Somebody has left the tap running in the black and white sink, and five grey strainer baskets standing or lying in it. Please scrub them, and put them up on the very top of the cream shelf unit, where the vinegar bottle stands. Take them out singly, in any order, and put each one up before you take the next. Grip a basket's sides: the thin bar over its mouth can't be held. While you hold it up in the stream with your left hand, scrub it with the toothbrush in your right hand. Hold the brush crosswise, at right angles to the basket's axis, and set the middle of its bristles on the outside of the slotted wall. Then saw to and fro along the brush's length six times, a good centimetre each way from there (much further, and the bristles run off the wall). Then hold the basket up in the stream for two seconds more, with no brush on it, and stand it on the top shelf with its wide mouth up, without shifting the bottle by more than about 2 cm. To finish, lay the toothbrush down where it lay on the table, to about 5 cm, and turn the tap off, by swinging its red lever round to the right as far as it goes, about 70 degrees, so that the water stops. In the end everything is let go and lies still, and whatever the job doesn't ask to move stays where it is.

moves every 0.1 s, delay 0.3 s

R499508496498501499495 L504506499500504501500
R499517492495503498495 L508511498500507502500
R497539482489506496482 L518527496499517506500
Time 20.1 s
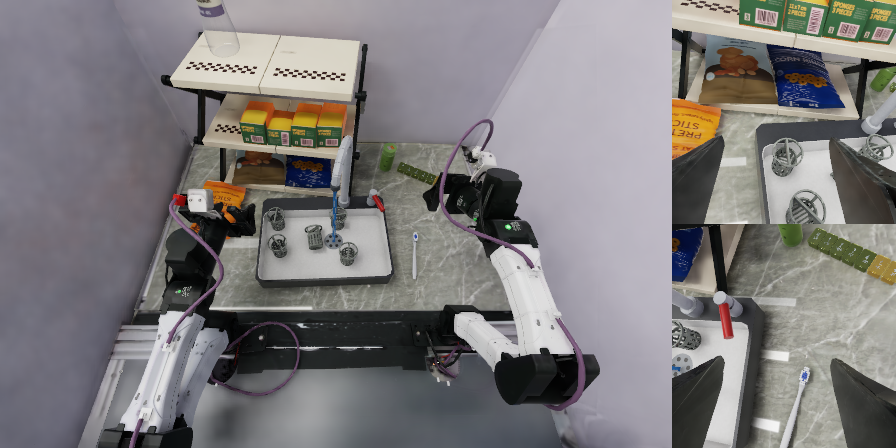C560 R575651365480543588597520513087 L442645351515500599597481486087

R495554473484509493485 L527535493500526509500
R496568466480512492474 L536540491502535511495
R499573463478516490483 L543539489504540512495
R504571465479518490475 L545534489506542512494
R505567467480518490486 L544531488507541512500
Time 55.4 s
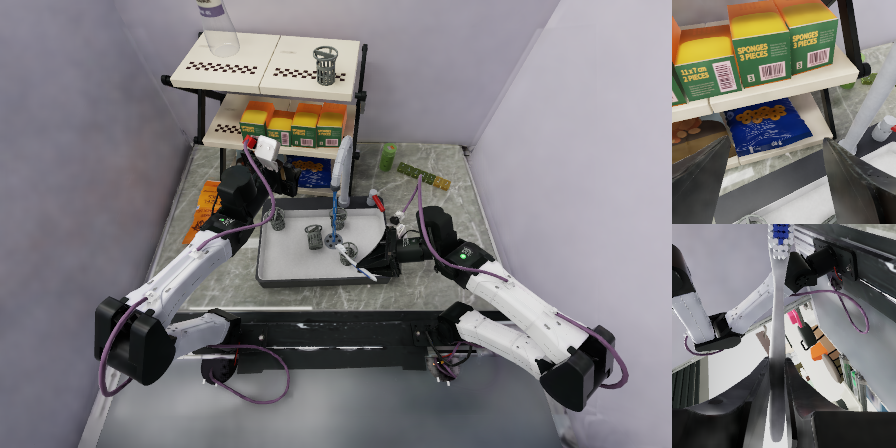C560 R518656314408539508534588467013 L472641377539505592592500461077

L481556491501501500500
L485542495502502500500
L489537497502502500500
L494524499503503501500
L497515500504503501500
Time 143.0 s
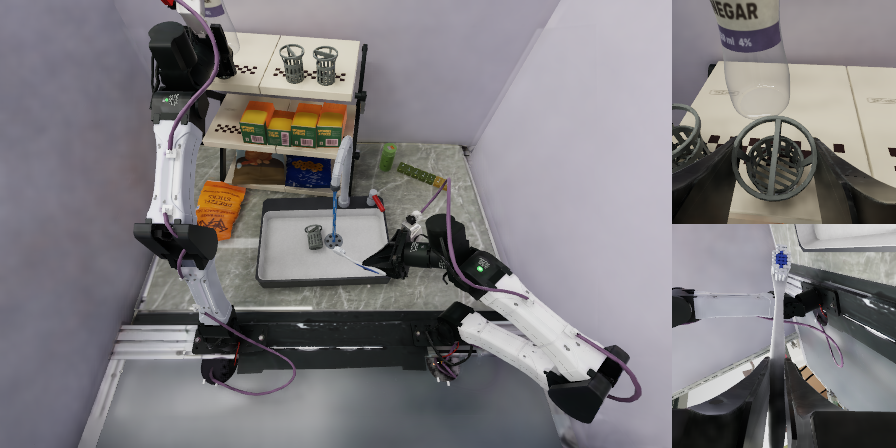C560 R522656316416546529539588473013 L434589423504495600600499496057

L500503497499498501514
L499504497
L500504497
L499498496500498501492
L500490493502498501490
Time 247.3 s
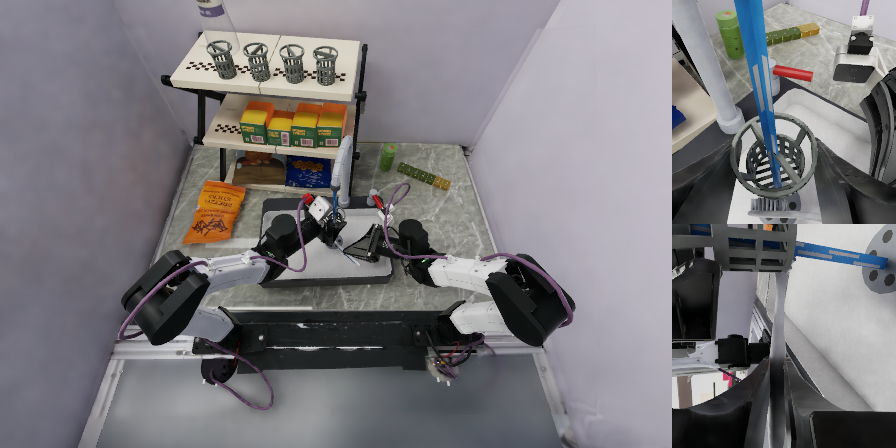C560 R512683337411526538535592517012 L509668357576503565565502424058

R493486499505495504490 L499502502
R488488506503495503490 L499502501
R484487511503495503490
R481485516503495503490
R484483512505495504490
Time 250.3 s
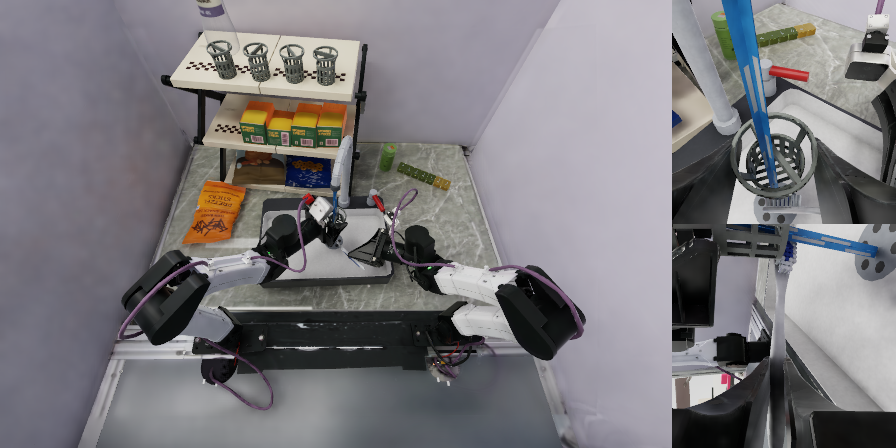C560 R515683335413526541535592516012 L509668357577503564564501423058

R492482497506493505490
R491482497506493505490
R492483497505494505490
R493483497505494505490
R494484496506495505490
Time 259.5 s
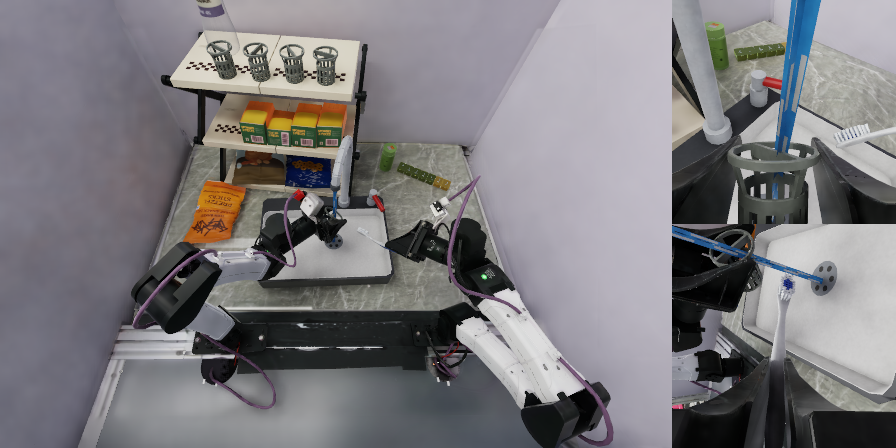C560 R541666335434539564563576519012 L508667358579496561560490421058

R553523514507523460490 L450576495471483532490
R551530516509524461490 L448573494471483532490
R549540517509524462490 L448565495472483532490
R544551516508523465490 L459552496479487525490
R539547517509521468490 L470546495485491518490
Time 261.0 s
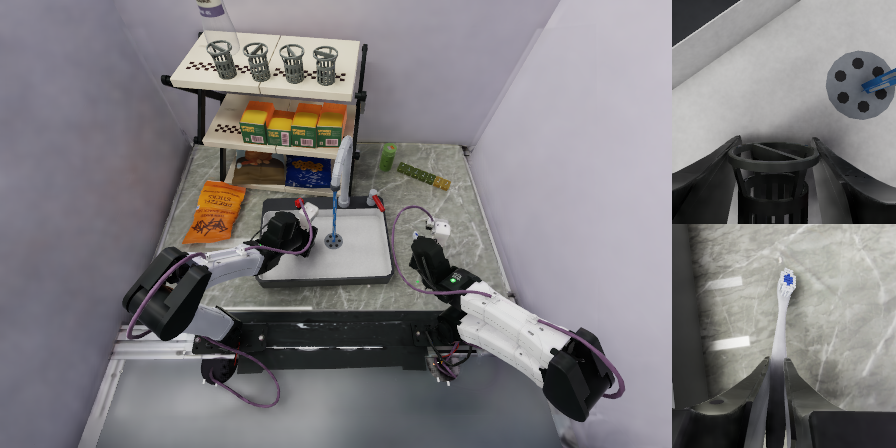C560 R570698344512553584599501485012 L483703358545560566583499445058

R501526485480500501490 L494510496493499505500
R501525484480500501490 L495507496489499507500
R502525483480500500490 L496503496481499512500
R502524483480500500490 L497497497475500516500
R502521484482500500490 L496497494469500520500
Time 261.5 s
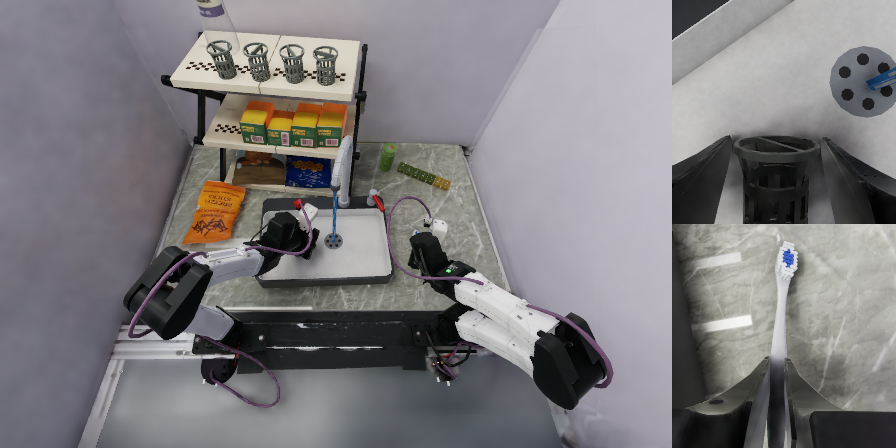C560 R570704344511564576598503483012 L482705357543562566584499445074

R502518484484500500490 L490503485464500523500
R502513485487500499506 L484509476459499526500
R503510485489500499500 L481509470457499527500
R503507487491500498514 L480506468458499526500
R503506489492501498500 L480501467461499524500
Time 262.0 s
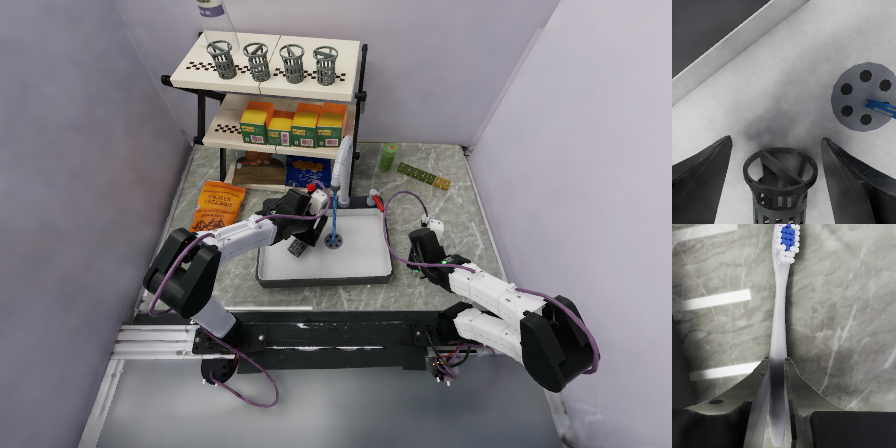C560 R570709343510574567599503483013 L485701362532582548584500445074

R503504491493501498509 L480498467468499520500
R503503493494502498500 L481496469474499516500
R502501496496502498500 L483494472482499512500
R502500497497502499500 L487493478487499508500
R502500498 L490493483491498506500
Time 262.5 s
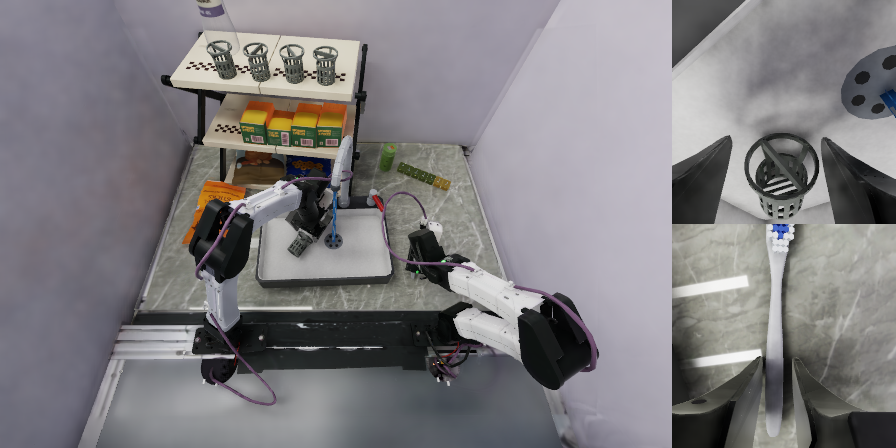C560 R570711341509578562599501484025 L483704360510599514584499445074

R501500499 L493493486493498504500
L494494489494498504500
L495494490495499503500
L495495491495499503500
L496497492496499502500
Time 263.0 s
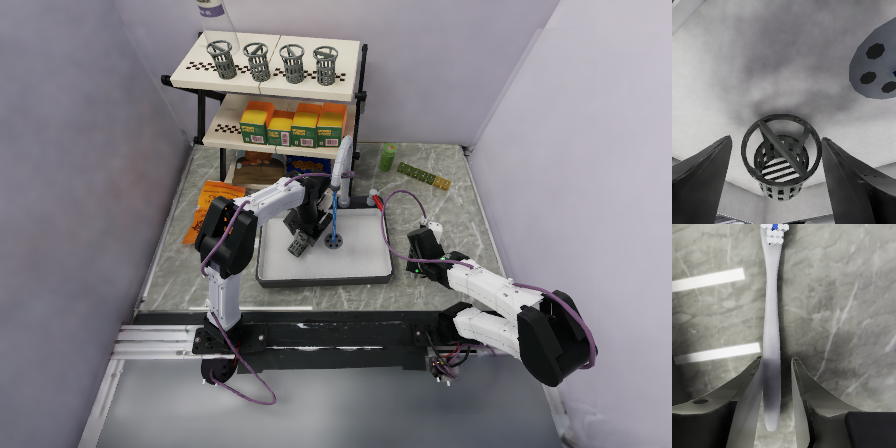C560 R570712340510580559598500482024 L481704357504600505583499445074

L497499493497499502500
L498500496
hold
hold
hold
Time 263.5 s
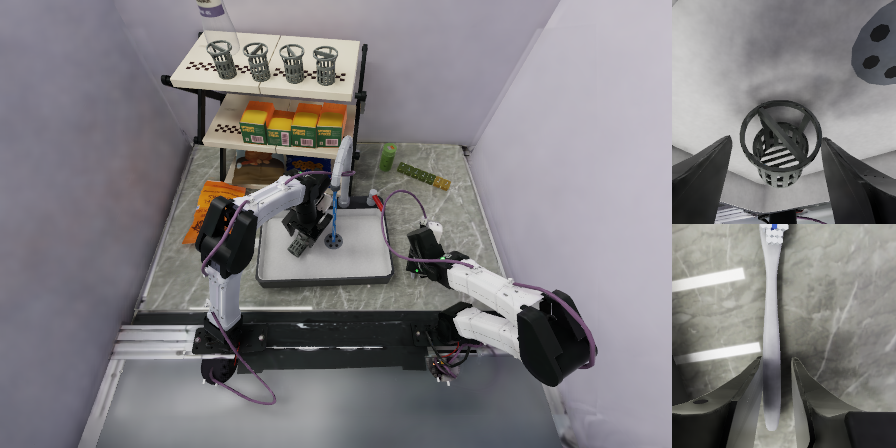C560 R570712340511580559598500482024 L480702355502600501584499446074

hold
R500498502 L502502501
R499496503501501500500 L502503502
R498497505501502500500 L503506503501502500500
R497498506501503500500 L504508504
R498501505 L505509505501503499500
R497502504 L506509505502503499500
R497502503 L506507505502503499500
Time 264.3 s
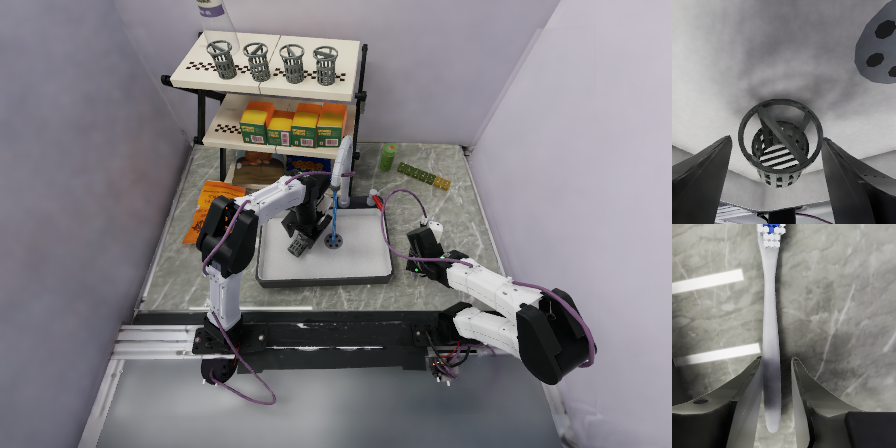C560 R570712340512580559598499481024 L479703354500600499584499446074

R497503501 L506505505502503498500
R498503500 L505504504502503498486
R498503499 L505503504502503498486
R498502499 L505502504502503498490
R498503499 L504502503502503499500
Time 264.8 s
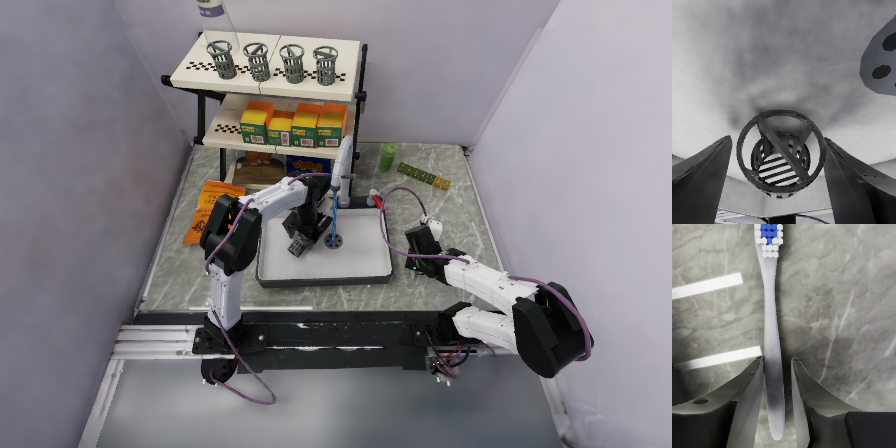C560 R570712342514579559598499478024 L479705354499600498584500446074

R498503499 L504502503502503499500
R499502498 L504501502502503499500
R499503498499499500488 L503501501501502499485
R500503497499500500488 L502501500501502500485
R500503497499500500491 L500501499500501500488
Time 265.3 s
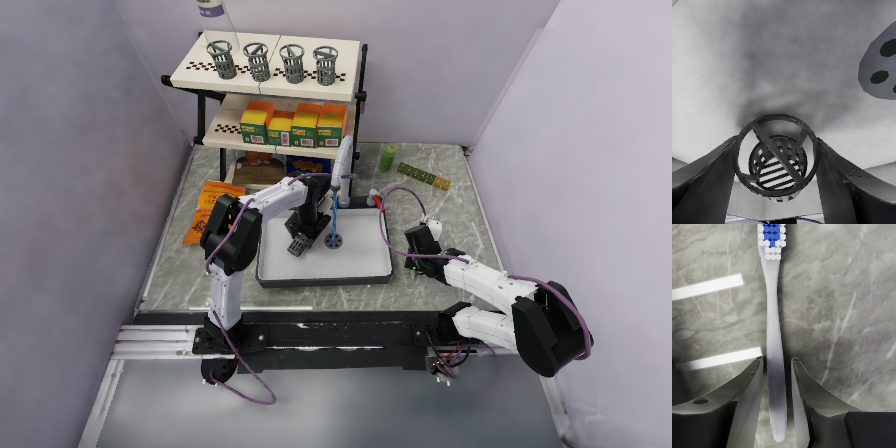C560 R570712342514579560598499478024 L480706355500600500584500446061

R500503497 L500501499500501500488
R500503497 L500501499500500500488
R500503497
R500502497499500501487
R500502497499500501487
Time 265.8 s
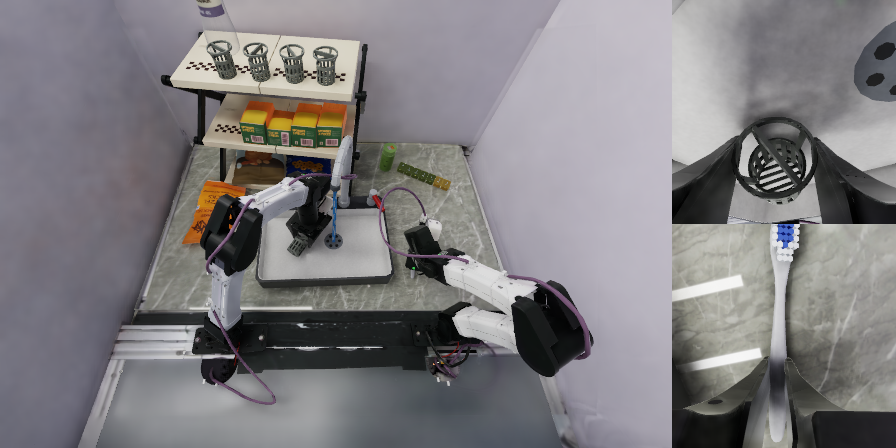C560 R570712342514579560598499478013 L480706355501600501583500444058

R500503497499499501488
R500503497499499501488
R500503497498499500488
R500503496
R500503496
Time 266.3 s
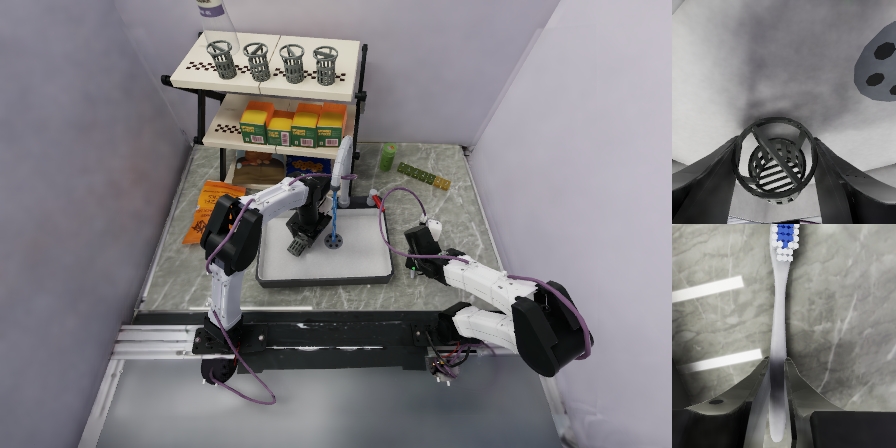C560 R570712342514578561598500478013 L480706355501600501583500444058

R500503496
R500503496
R500503497
R500502497
R500502497
R500503496
R500503497 L500498499
R500503497 L500494499
R500503496 L500479499502500498490
R500503496 L501464500503501497490
R500503497 L503458501512503490490
R500503497 L505452504522505482490
R500499496 L506456504529507476490
R500496496 L510465508532508473490
R500482496 L515474516533509471490
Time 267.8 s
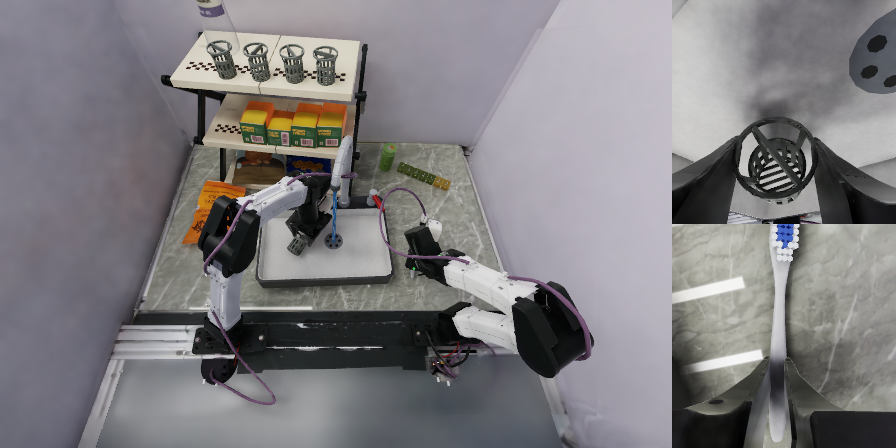C560 R570712342514578561598500478013 L480702355503600505582500443058

R500468496 L517479520534509470490
R491444495498498504490 L521475522535509469490
R481424498500496508490 L522468525537509468490
R460428488499491518490 L528458528539509467490
R445443475496486524490 L531453527540509467490
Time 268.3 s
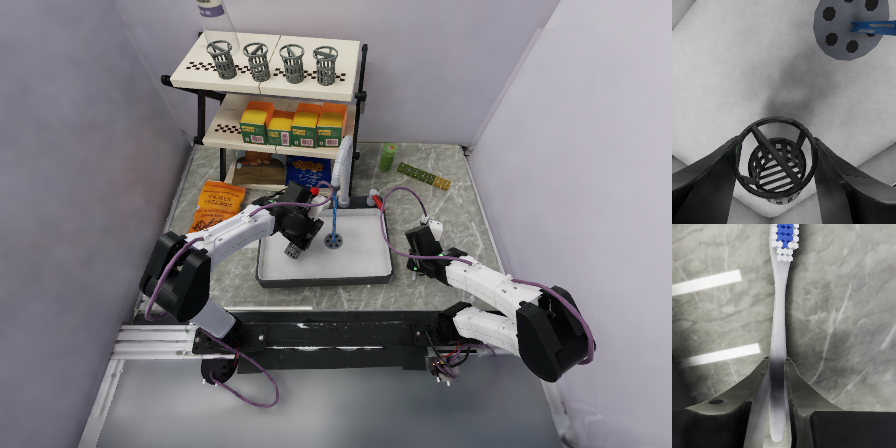C560 R570709340514580558598499479013 L480697351531589534576498435058

R435462463492482529490 L538446524541509467490
R429466462491481532490 L542438522541509467490
R427463467492482536490 L551427519540509468490
R425458472495482539490 L560418515539509469490
R427458477496482541490 L557420511534508472490
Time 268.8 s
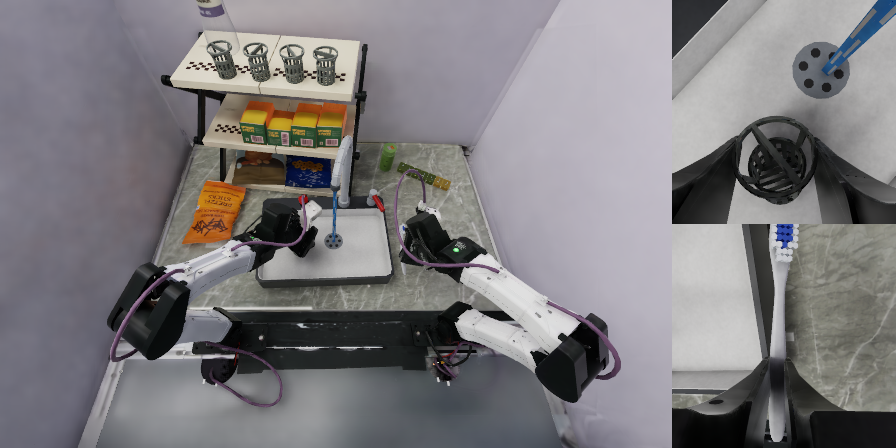C560 R553688335485581557597523493013 L486694353558558557570500429058

R429459481498481543490 L546431510527505475490
R439469484498481543490 L528448510519501481490
R447475485498480543490 L517457509515499484490
R458477490500480542490 L510465508511498488490
R465475495503481542490 L505472507508498491490
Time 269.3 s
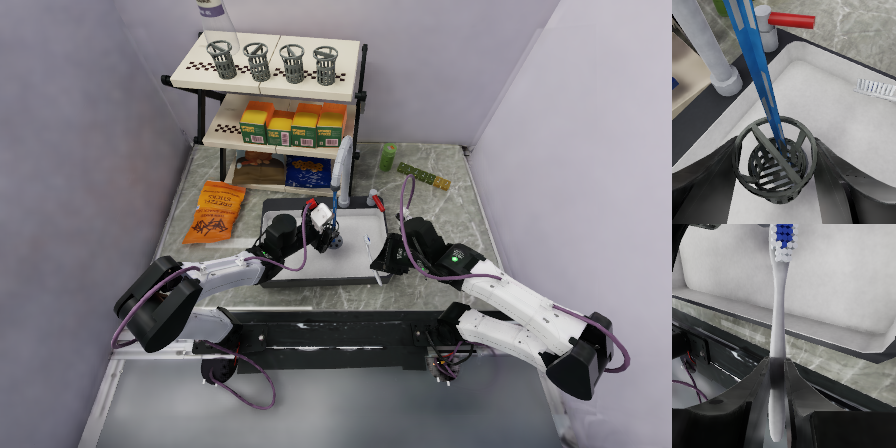C560 R529682324443571541580560507012 L505677355576519562561508422058

R473473504505484538490 L503478506505498493490
R476471506507485535490 L502482506503499494490
R476468511508486531490 L502484505503499495490
R478468515510488527490 L502484505503499495490
R478466523511491522490 L502485505503499496490
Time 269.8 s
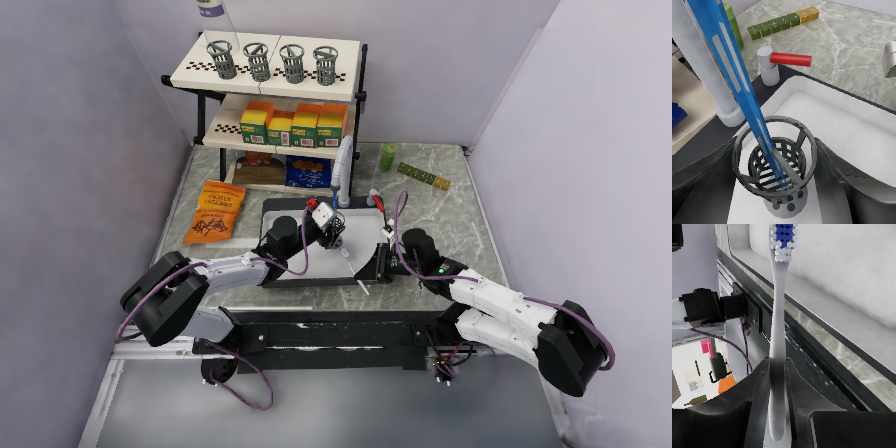C560 R519687319414546523549587510012 L508671356577508563562510423058

R478466530512493518490 L501488504502499496490
R479467532512496514490 L501490504
R480465534512497512490 L501492503
R485467528512498510490 L501495503
R489471523510499508490 L500498502
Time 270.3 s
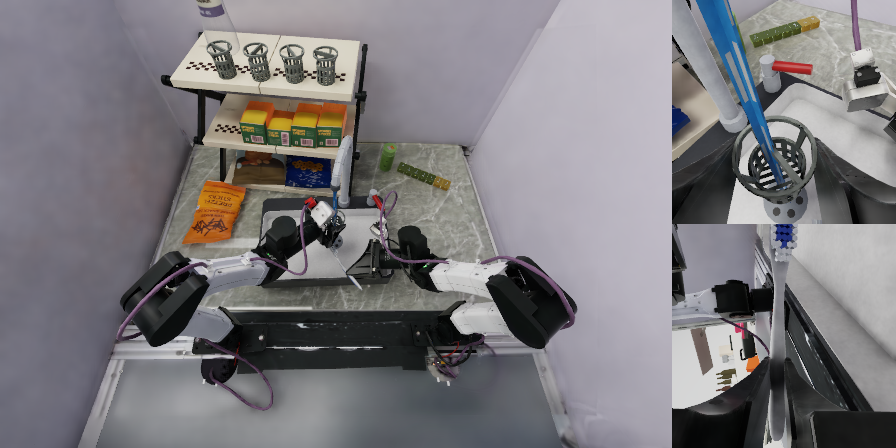C560 R512687323405530513531595510012 L508669356577504564563509423058

R493476517509499507490
R494478513508499506490
R496479512508499505490
R496479512508499505490
R496479512508500505490
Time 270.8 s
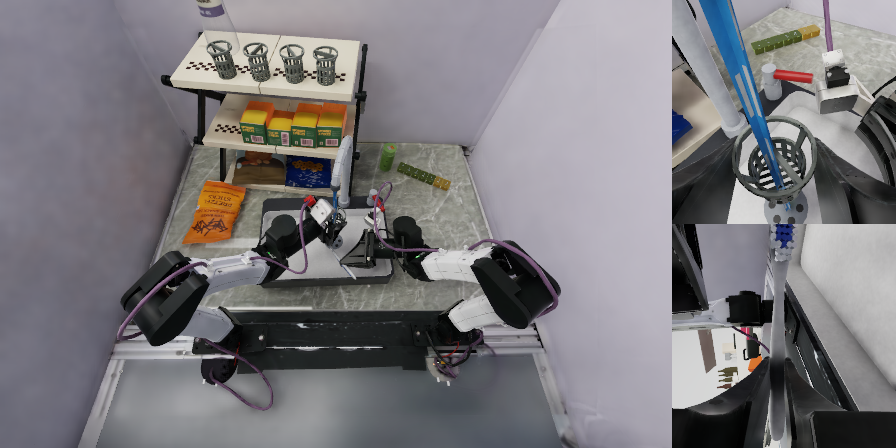C560 R509684329404525513526596513012 L509667357577502564564509423058

R496480512508500505490
R497483511507500504490
R498488506506500503490
R499493503504499502490
R500497500
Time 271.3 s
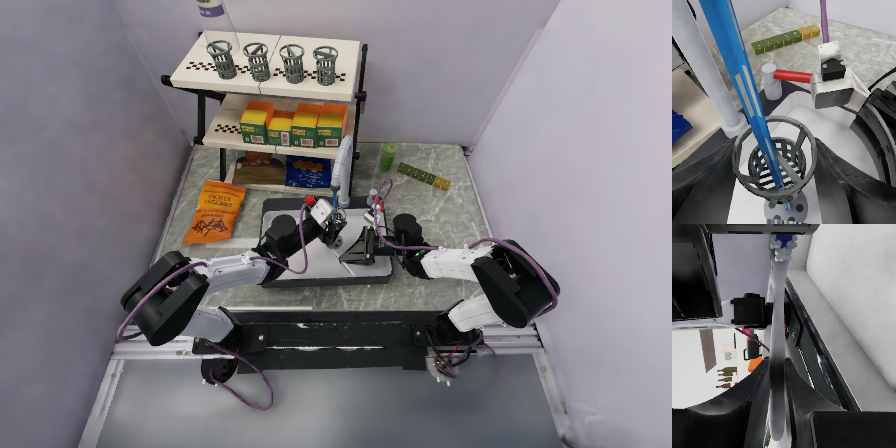C560 R508681331403522513524596516012 L509667357577502564564509423058

hold
hold
hold
hold
R501500501500501500490
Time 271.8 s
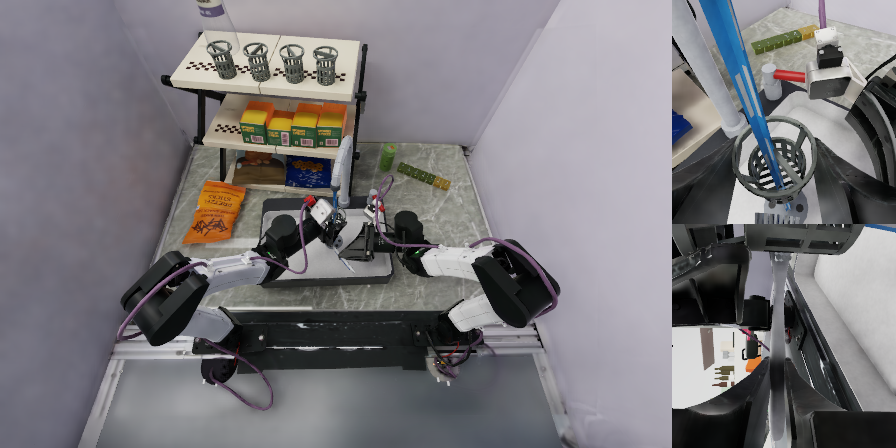C560 R507679332403519513521596520012 L509667357577502564564509423058

R502499502501502500490
R503499504501503500490
R504499505501504500490
R503500505501504500490
R503502504501504499490
R502503502500503499490
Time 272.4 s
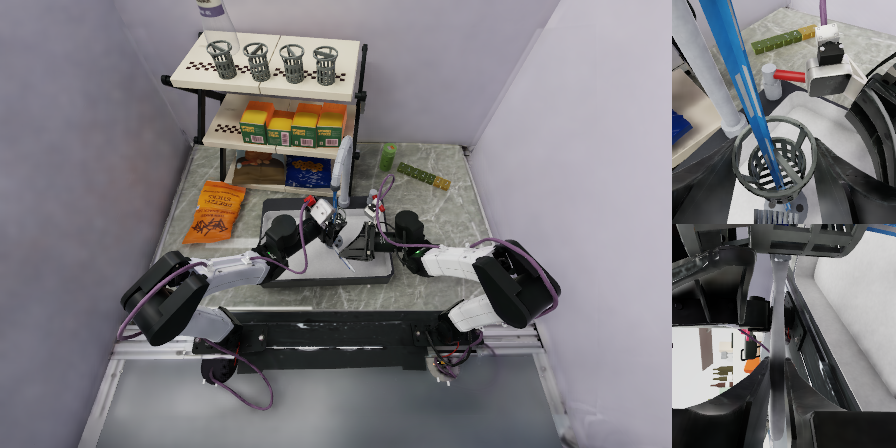C560 R508678332403519514521595521012 L509667357577502564564509423058

R502503502
R502504501
R502504501
R502504501
R502504500
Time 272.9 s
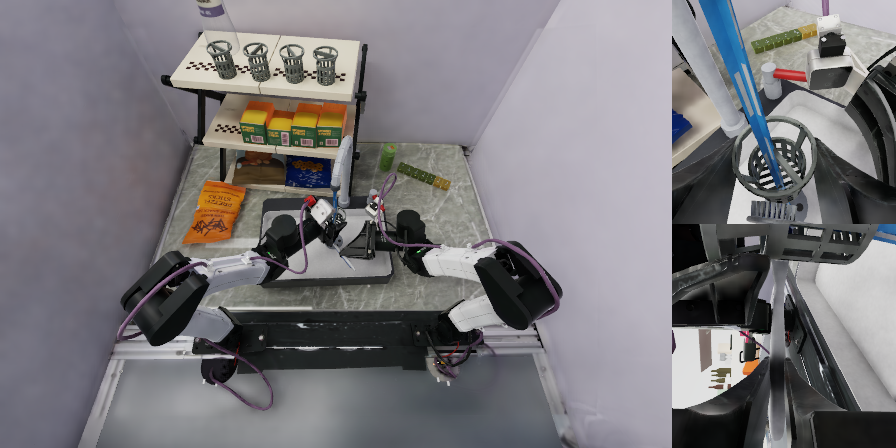C560 R508678333403518515521595522012 L509667357577502564564509423058

R502505499
R502505498
R501505498
R501504498
R500502499
